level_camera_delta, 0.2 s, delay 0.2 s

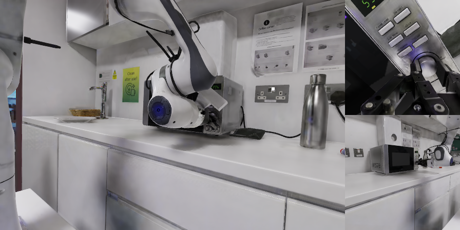R 159 30 703, 56 6 83, 64 61 -47, 30. Camera 120, 0 4 100, 100 -4 0

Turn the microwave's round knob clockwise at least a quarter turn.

R499500501564506585470
